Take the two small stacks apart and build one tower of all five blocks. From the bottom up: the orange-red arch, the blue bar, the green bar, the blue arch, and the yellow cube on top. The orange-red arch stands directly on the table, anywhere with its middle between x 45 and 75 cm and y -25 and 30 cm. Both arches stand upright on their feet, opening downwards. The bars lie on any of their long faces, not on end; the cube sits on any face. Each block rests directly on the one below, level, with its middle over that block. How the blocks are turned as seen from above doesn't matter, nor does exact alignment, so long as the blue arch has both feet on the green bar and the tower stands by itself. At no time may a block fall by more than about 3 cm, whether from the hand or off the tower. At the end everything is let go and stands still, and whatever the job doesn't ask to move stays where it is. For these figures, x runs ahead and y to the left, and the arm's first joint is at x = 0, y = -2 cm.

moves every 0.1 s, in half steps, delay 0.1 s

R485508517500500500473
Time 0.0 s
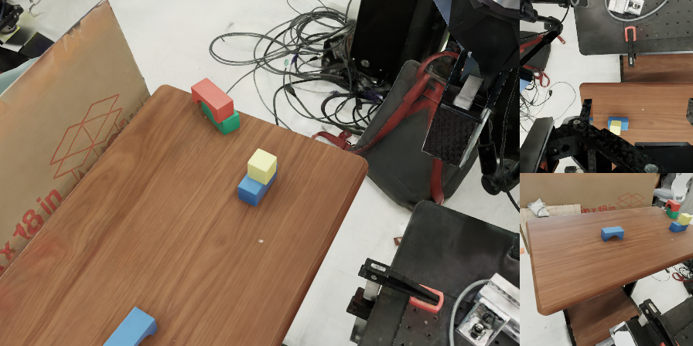C553 R539595337508598518450520416088e632513256

R473518534499502502473
R456528554497504500474
R446536572497506500489
R439536584496508499500
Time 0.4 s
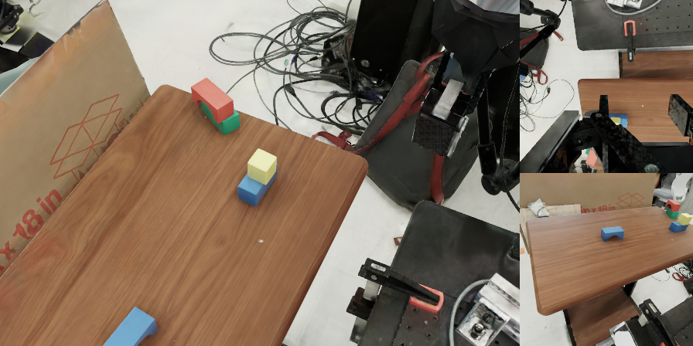C553 R535598341506598518450518415060e627510260

R437538590496510499500
R436538592496510499500
R436538592496512499500
R450526572497510498500
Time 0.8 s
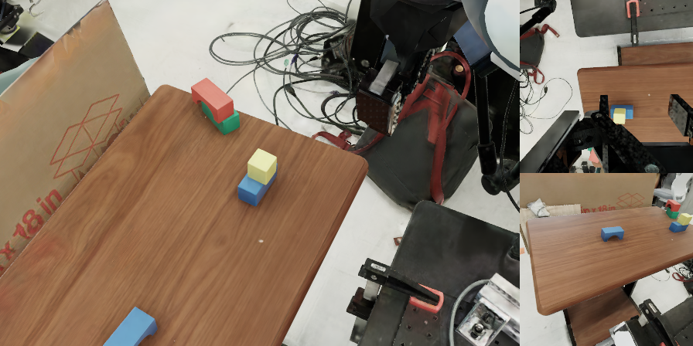C553 R527605352506599515447516417060e614504270

R450526570497510500500
R445526569496512502500
R440530575495514504500
R451526561495512504500
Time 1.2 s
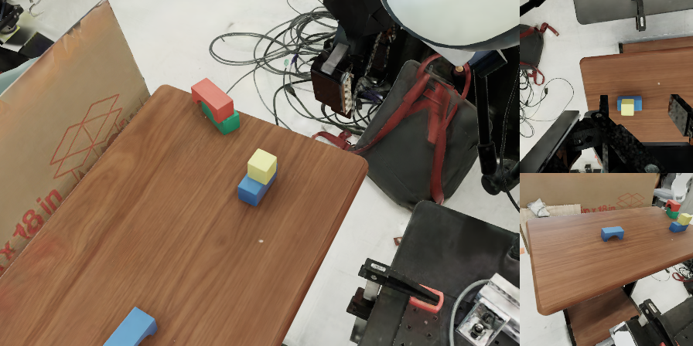C553 R520610361507599513444515418060e602502279

R446530565495512504500
R442534567494514505500
R436536572494514505500
R447528560494514505500
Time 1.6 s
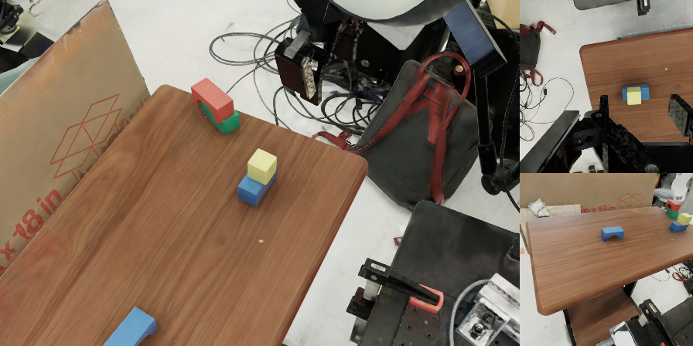C553 R513615369507599511440512421060e592503287

R446532565494514505500
R442536567494514505500
R438538571494514505500
R448532561494510505500
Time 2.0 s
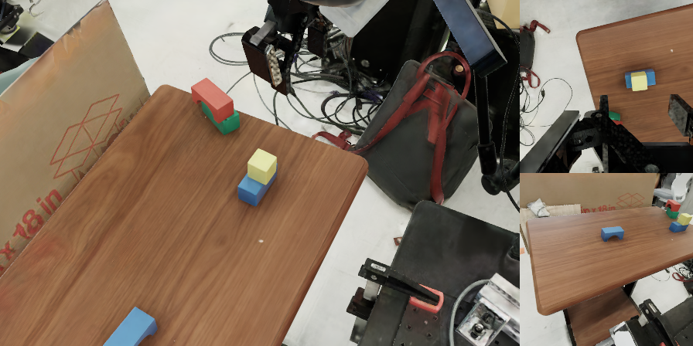C553 R507620377506600508436510424060e582505295

R446536565494510505500
R445538566494510505500
R438542571494510508500
R448534561495508506500
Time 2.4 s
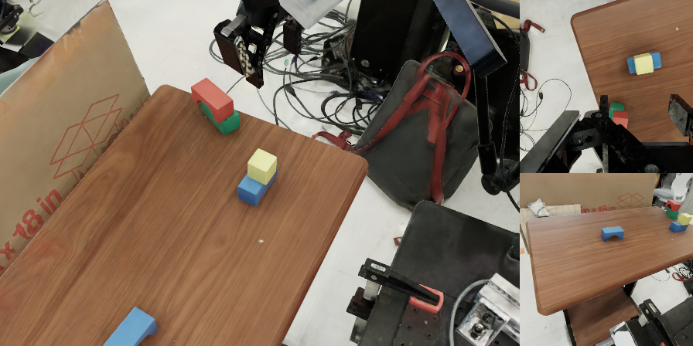C553 R500626385505600505432507427060e573510303

R447538563495508506500
R446542565495506506500
R441546571495508506500
R449538560495506506500
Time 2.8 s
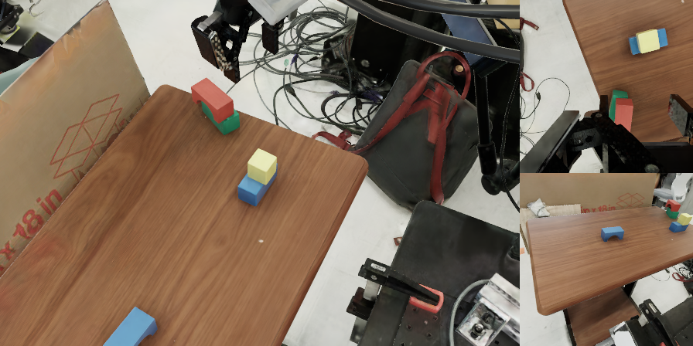C553 R494633393504600503428505430060e566516310

R451544558495504506500
R454546553494504505500
R455544549495502506500
R458538544496502505500
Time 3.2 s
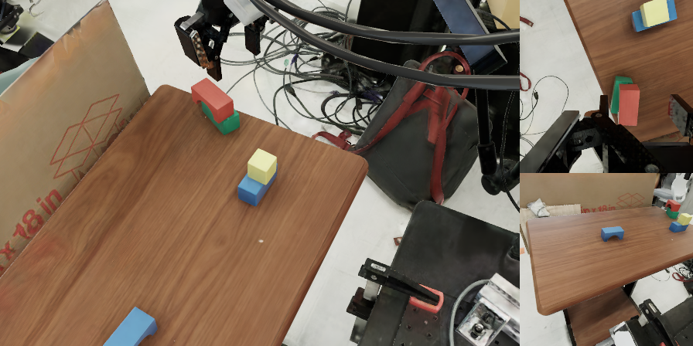C553 R489640400503600502426503432060e559523316

R463534535496502505500
R468528527496502505500
R473522520496502505500
R478516516496502505500
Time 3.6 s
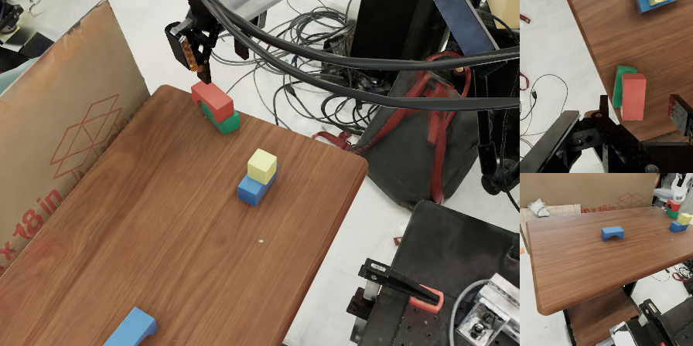C553 R486646404503600501426503433060e555528321

R481512513495502506500
R482512512495500506500
R484512508496500505500
R485514507
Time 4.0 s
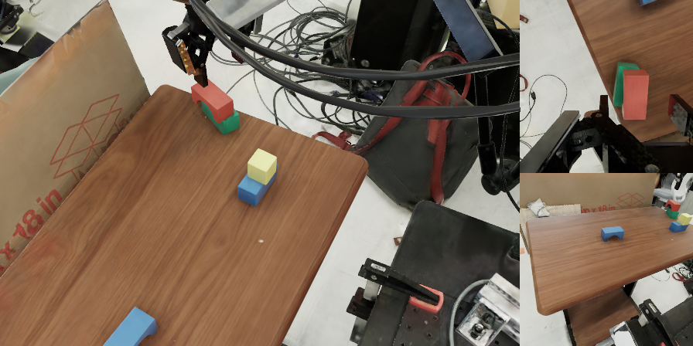C553 R485649405503600501425502434060e554530322

R485510504
R485504504498500506500
R486498505498500506500
R486496505498500506500
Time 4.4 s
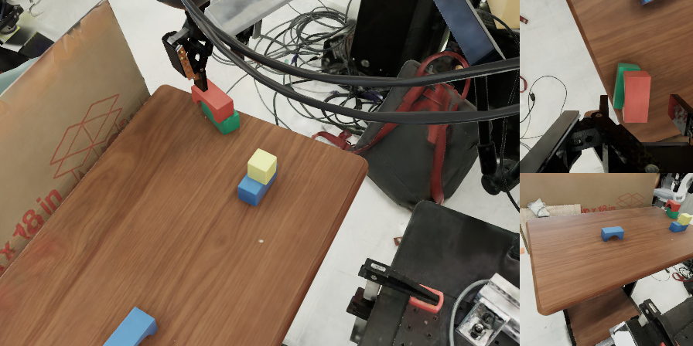C553 R485650405503600500425503434060e553532323

R486494505498500506500
R486496505498500506500
R489496505
R493500503
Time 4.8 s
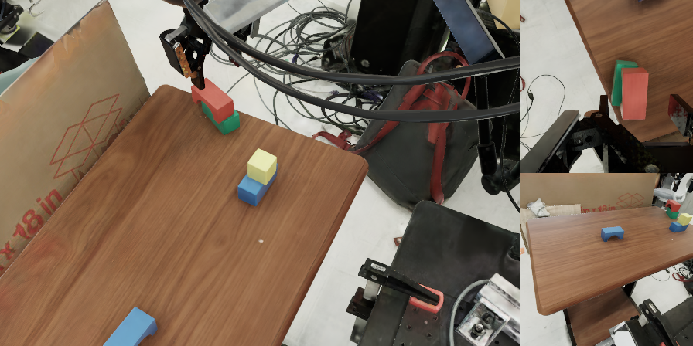C553 R483650406501600500425501434060e553532323

hold
hold
hold
hold
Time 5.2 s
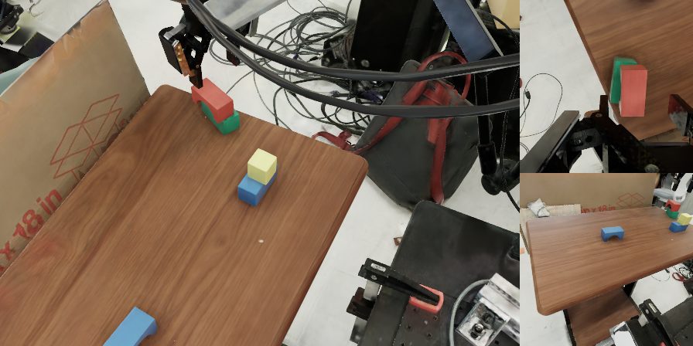C553 R483650406500600499425500434060e553533324

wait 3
R496528502
R491556506
R488570506
R488576506
R491570506
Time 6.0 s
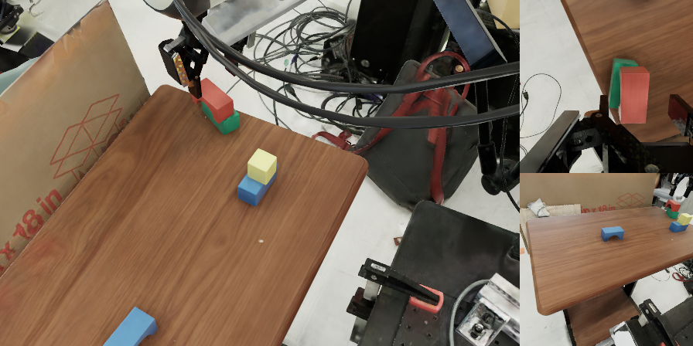C553 R482658406500600500425500433060e551536325

R494548505
R496528505
R498508503
hold
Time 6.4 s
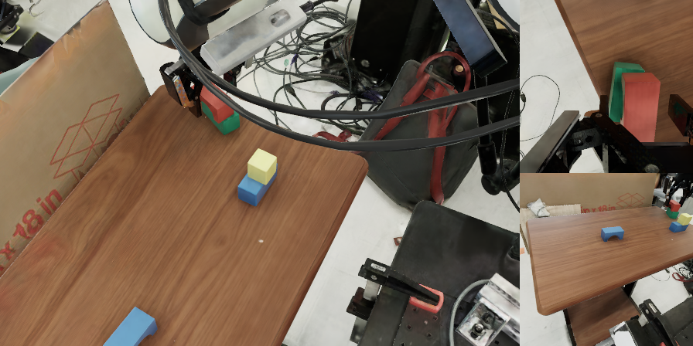C553 R481665407501600500425500433060e549540327

R499496502
hold
hold
hold
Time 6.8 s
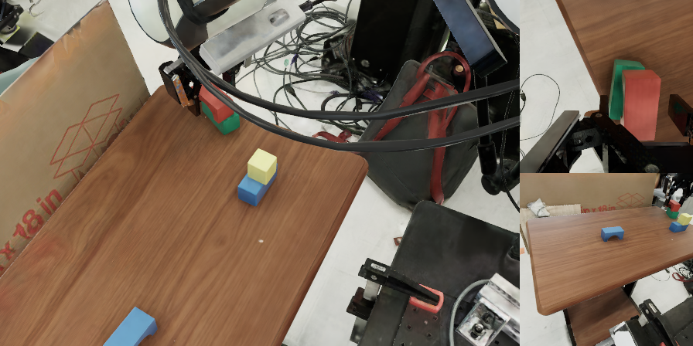C553 R481664407500600500425500434060e549540328

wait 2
R501500498500500500460
R501500498500500500460
R501500498500500500460
R501500498500500500460
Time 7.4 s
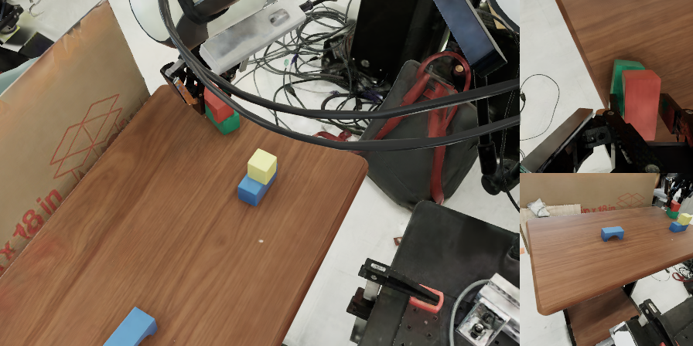C553 R481664407500600500425500434030e549540328

R500480490500508500471
R497460483500516500471
R488458455500528500471
R482460425500536497490
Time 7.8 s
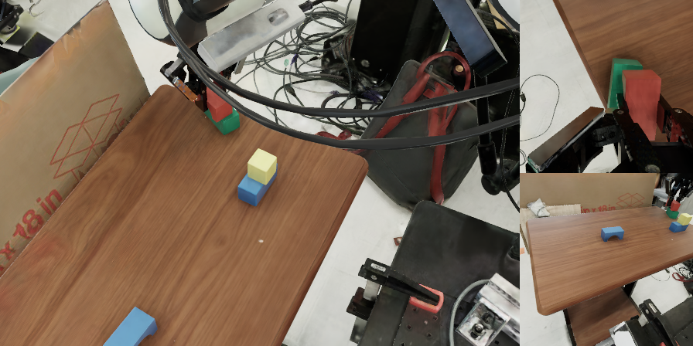C553 R480662407499600500422499437029e549539326

R480468402500540497490
R481484390498540496490
R487494392501540496490
R492502398502540497490
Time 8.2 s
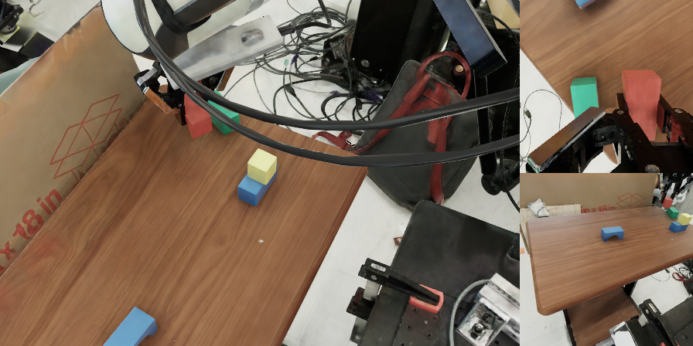C553 R474660393499600498412498452029e548535321

R501502427504532498490
R503506431504532498490
R503506438504532498490
R502506440504534498490
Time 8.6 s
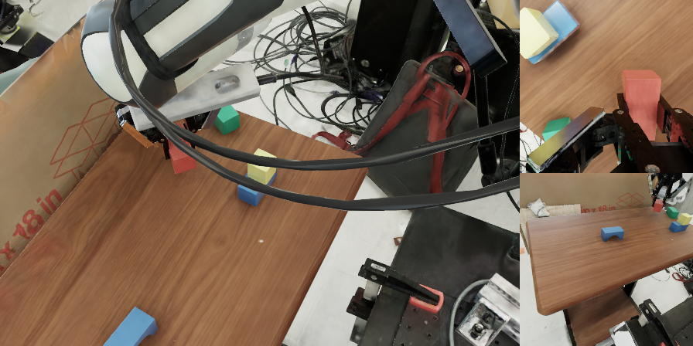C553 R471663381500600498406499466029e546533316

R499504443504530498490
R501502451504532498490
R504500461504532498490
R508498471504530498490
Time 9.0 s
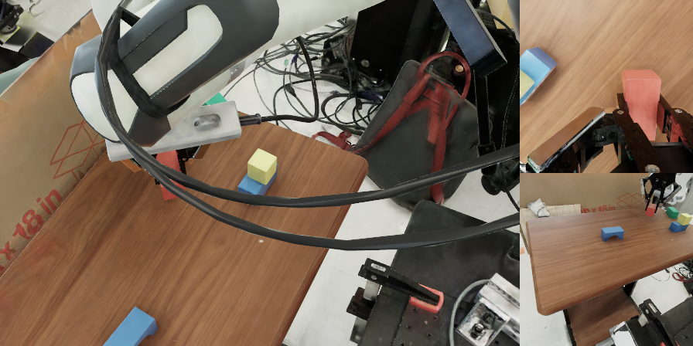C553 R468665373500600497402500479029e545532313

R508496479506526499490
R510496483504524501490
R509498484504522501490
R510500483503522500490
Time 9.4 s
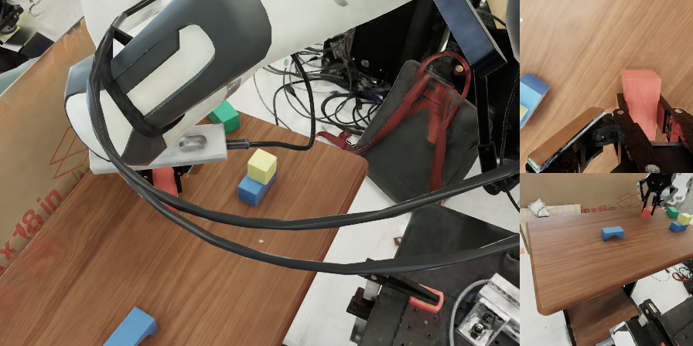C553 R468667370500600498401499489029e544532311

R511500485504520498490
R510498490504516498490
R509496494504512498490
R510494497506508499490
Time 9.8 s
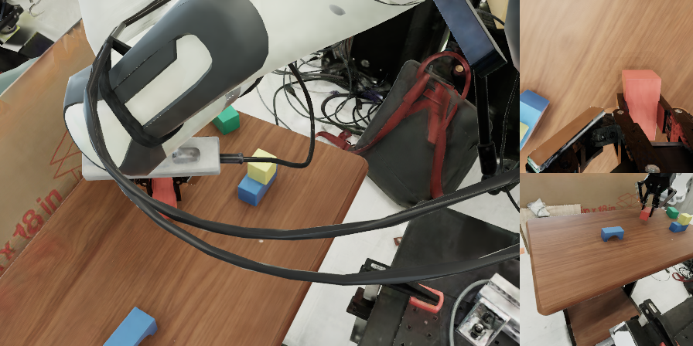C553 R468667368500600497400500495029e543532310

R510494500506506499490
R510494500506506499490
R510494500504506498490
R510492497
